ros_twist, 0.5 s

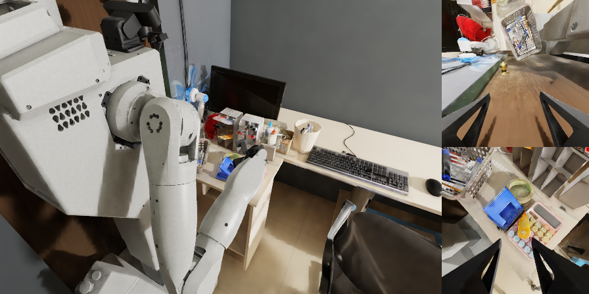R 338 -273 109, 42 43 -80, 74 -68 2, 54. L 393 213 489, -1 -3 -100, -100 1 1, 89. Camera -375 -568 832, 68 38 -62, 49 -87 0

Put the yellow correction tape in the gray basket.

right_twist: {linear: {x: 0.006, y: -0.027, z: -0.023}, angular: {x: -0.01, y: 0.05, z: -0.02}}
right_gripper: {position: 0.055}
left_twist: {linear: {x: 0.000, y: 0.000, z: 0.000}, angular: {x: 0.00, y: 0.00, z: 0.00}}
left_gripper: {position: 0.089}
